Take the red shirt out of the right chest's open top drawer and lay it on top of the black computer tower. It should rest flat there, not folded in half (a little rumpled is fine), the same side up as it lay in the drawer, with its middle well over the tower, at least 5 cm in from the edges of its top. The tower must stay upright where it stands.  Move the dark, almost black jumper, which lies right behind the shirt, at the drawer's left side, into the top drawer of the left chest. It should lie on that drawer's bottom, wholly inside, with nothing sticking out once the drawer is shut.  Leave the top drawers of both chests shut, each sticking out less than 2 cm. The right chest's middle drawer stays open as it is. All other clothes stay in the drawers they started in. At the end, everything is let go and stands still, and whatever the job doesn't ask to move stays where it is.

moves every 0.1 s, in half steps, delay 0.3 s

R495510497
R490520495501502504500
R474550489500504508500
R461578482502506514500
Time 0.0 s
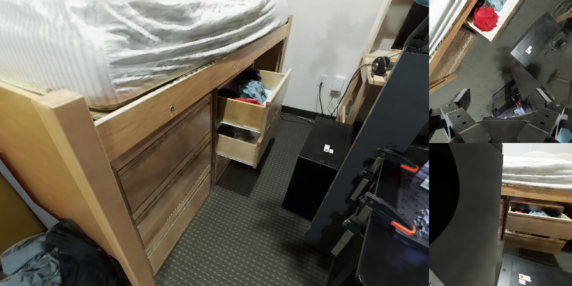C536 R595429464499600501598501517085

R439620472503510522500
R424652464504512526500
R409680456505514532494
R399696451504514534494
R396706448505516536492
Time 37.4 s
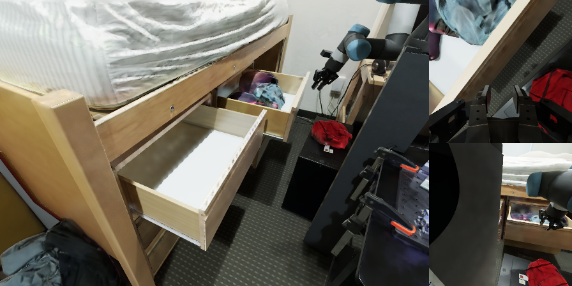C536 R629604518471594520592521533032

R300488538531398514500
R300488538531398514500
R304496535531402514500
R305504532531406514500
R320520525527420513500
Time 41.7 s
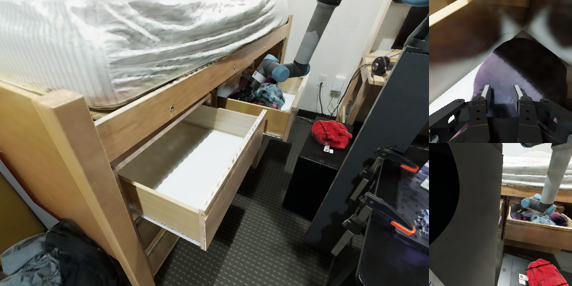C536 R536640533445581479465501594032

hold
R498502501500500500478
R500502500500500500490
R500502500500500500490
R502500499500500500490
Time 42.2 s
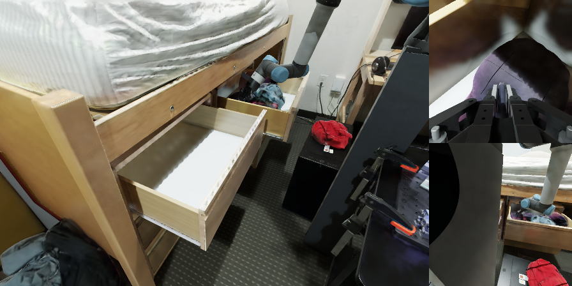C536 R535640533445581479465501594010

hold
hold
R510492497
R515484495
R529472491
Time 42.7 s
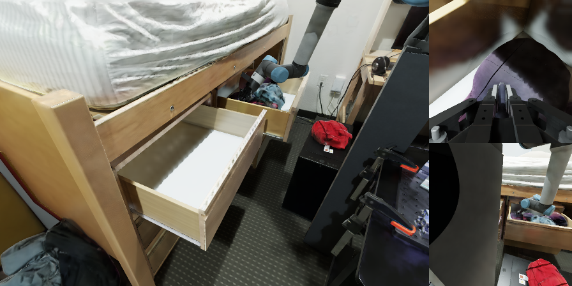C536 R535640533445581479465501594010

R537460491
R547440484
R556424479
R562408471
R567396467
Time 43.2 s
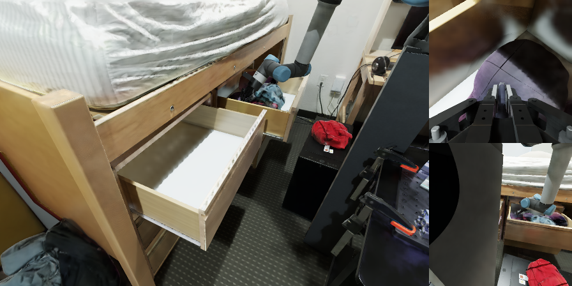C536 R538638531445581479465501594010

R565386468502504501490
R562378469502506501490
R549354477502514501490
R539330484502522499490
R529302491502532499490
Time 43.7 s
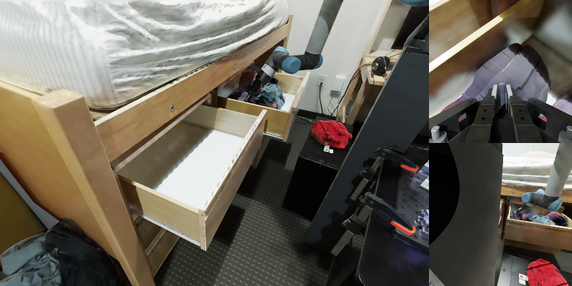C536 R548624525445581479466501594010

R520282496502538499490
R509282489502542499490
R502288479502542501490
R482320449502536501490
R467348420502530501490
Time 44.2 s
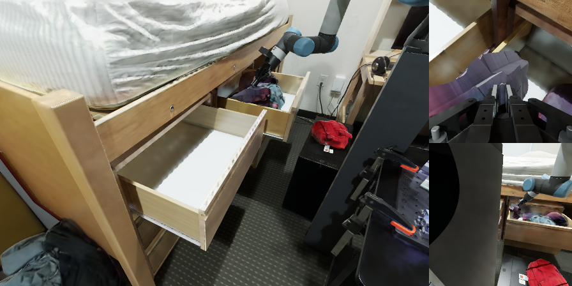C536 R553597522443581487479501598010

R443392381502520501490
R425428349502512501490
R411456324502508501490
R402474308
R397482299
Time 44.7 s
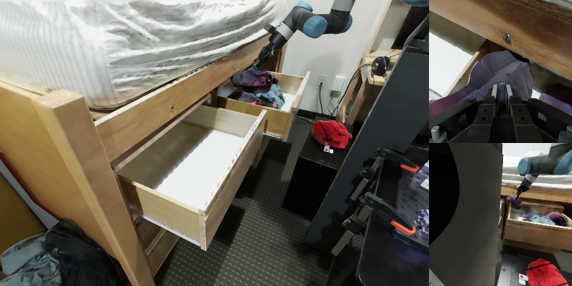C536 R550576512442581496494501600010

R396488295
R396494293
R396498293
R400518309
R405534326
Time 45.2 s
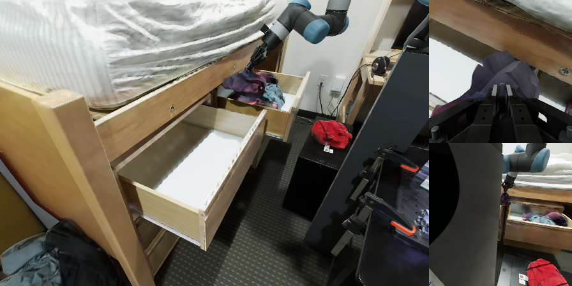C536 R535572484441581498497500600010

R417562358
R425586385
R437616417
R444640440
R452650460
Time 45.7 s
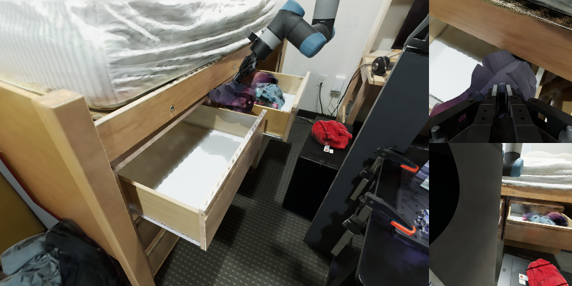C536 R520576457442581498497500600010

R456654474
R464640484
R469624488
R477594492
R484570494
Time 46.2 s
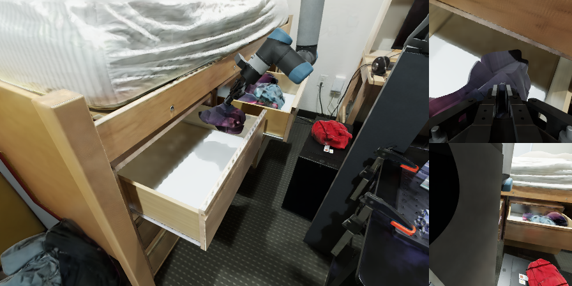C536 R512597447442581498497500600010

R489544497
R494524500
R494512502
R496504501
hold
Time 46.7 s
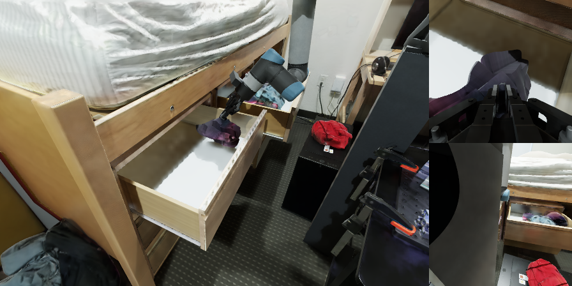C536 R509611446442581498497500600010

hold
hold
hold
hold
hold
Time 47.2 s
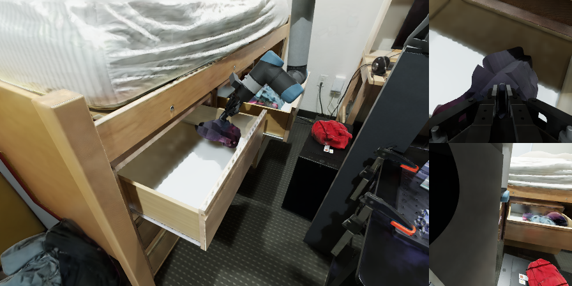C536 R509612446441581498497500600010

hold
hold
hold
hold
hold
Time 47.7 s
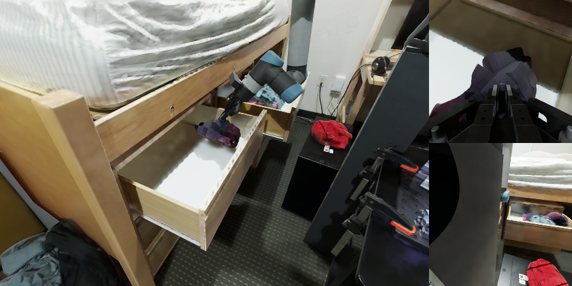C536 R509612446441581498497500600010

hold
hold
hold
hold
hold
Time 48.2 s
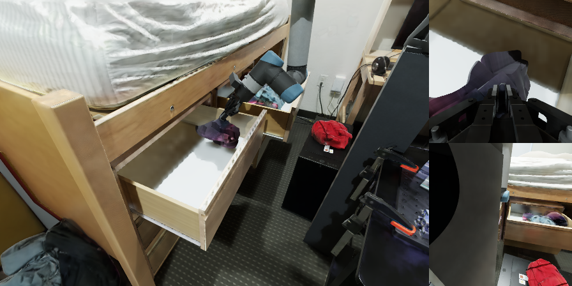C536 R509612446441581498497500600010

hold
hold
hold
hold
hold
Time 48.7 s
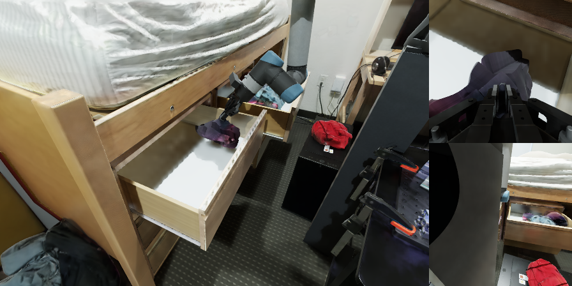C536 R509612446441581498497500600010

hold
hold
hold
hold
hold
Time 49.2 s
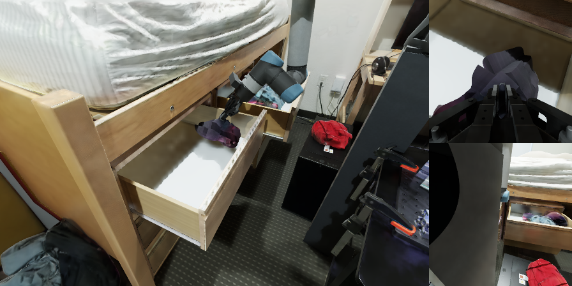C536 R509612446441581498497500600010

hold
hold
hold
hold
hold
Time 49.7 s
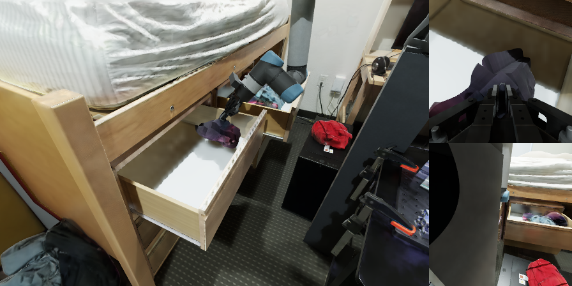C536 R509612446441581498497500600010

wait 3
R497508497
R493516492
R487532483
R482546476
R480558468
R477564465
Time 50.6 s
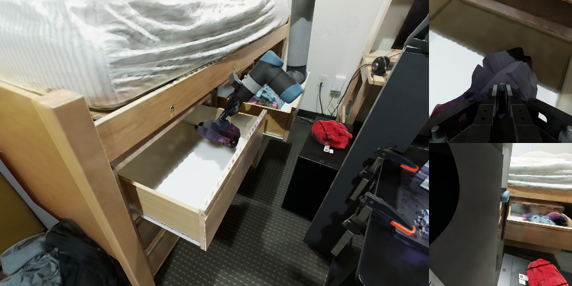C536 R508612446441581498497500600010

R477568465
R478568463
R478570463
R478570463
R482562468
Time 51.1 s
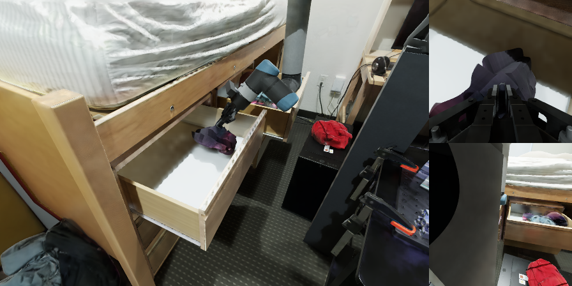C536 R505619442441581499497500600010

R487552472
R492538481
R498526486
R502518491499500498522
R505514494499500498522
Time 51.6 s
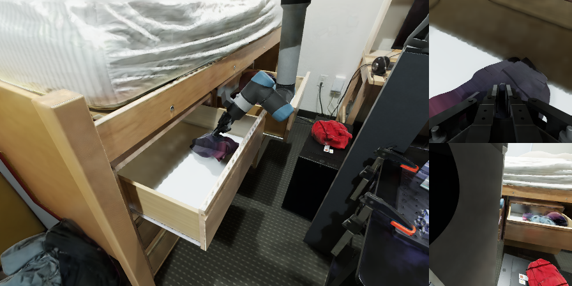C536 R501628437441581499497500600010

R505510494499500498522
R505510496499500498522
R505508496499500498517
R503506497
R502504499
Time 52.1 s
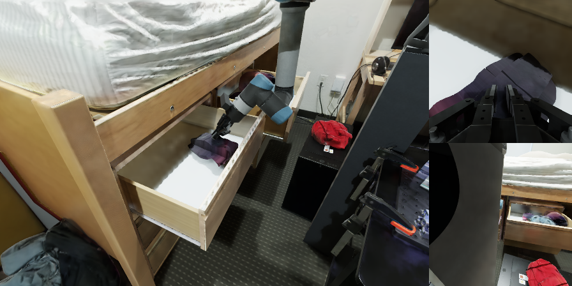C536 R500629436441581498497500600022

hold
hold
hold
hold
hold
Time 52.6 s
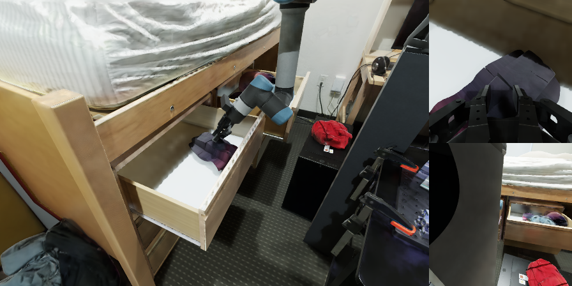C536 R501631436442581498497500600032

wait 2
R504488499
R508480498
R523452493
R534428490499502498500
R557400474500514492493
R574380461499524484493
R599372441499538475484
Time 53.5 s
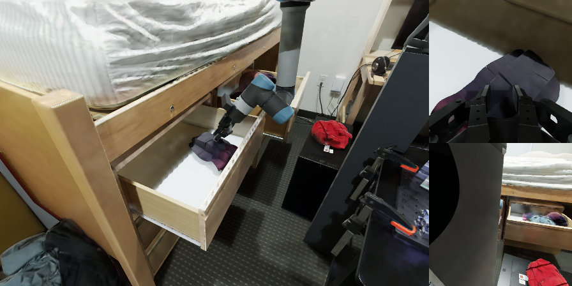C536 R502629435442581498497500600032

R619370424496548468484
R639396414496552466481
R654422409494554466484
R656454415493550471485
R653478420494546475488
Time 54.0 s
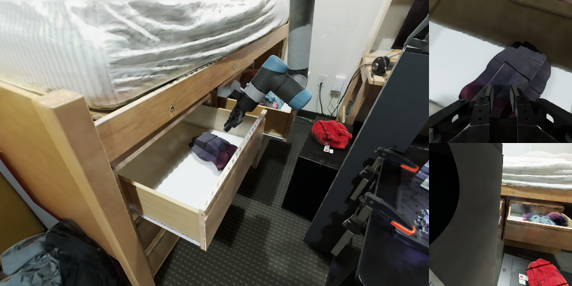C536 R514613428451587505511501599022

R635492434494538479490
R617500444495532483493
R588502459497524489494
R564502468498516492500
R540500480498510494500
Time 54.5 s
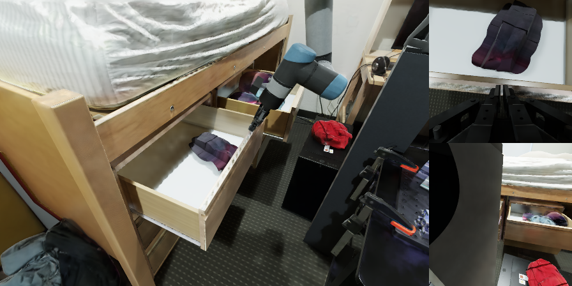C536 R539606415468594512537501593004

R524500489499506496500
R515500493
R507500496
R503500497
hold
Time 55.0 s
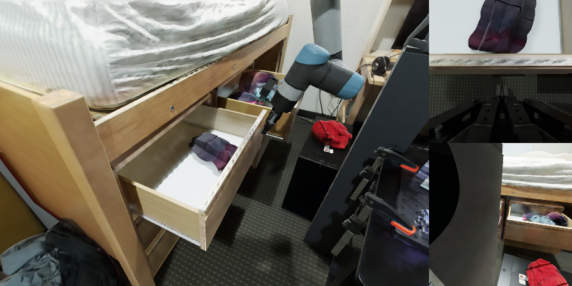C536 R546606412472595513544500590002

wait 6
R498508501
R499516502
R495544504
R495568504
R491594505
R491612505
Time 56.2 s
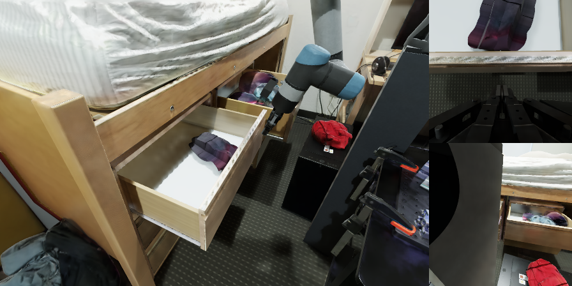C536 R547607411473595513544500590002

R488606508
R486594508
R485572511501500502499
R485552511
R483538512
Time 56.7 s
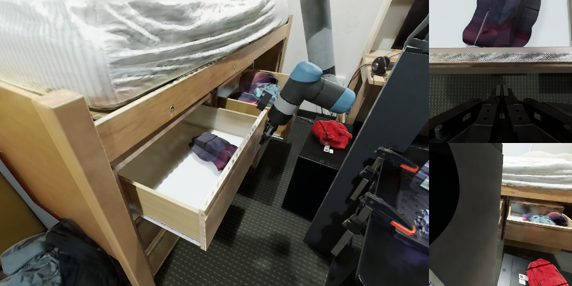C536 R545621412473595513544500590002

R481526512501500504499
R477518513
R475512514
R473510514503500503499
R471508515
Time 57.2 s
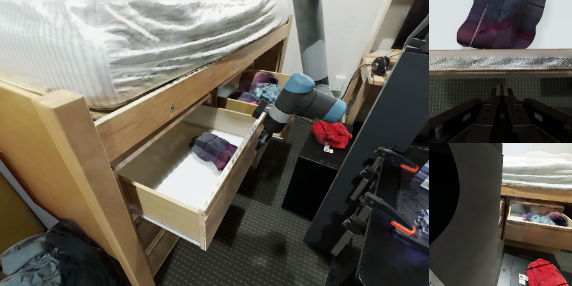C536 R542627413471595514544500590002

R468506518504500505499
R465506521504500507499
R446506529506500513499
R430506538510500520499
R399508554515500529499
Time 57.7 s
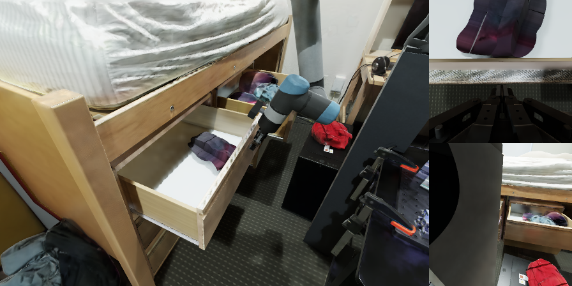C536 R537628415469594515544500590002

R375508565518500538499
R356508575522500544499
R343508581523500549499
R336506585526500551499
R334506586526500553499
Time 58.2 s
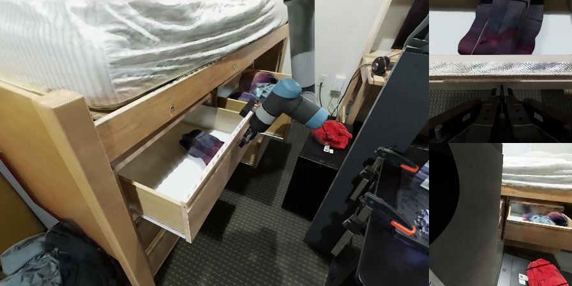C536 R526628421459589520544500590002

R334506586526502551499
R338506585526502551499
R350504579523502547499
R363504573522500544499
R386504564517500537499
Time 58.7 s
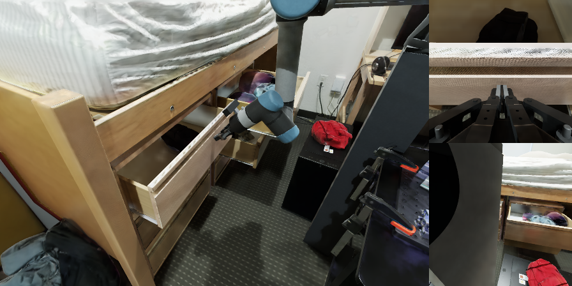C536 R500629433438572530544500590002

R404504554516500531499
R429506542511500524499
R449506530510500518499
R470506519505500511499
R485506513504500507499
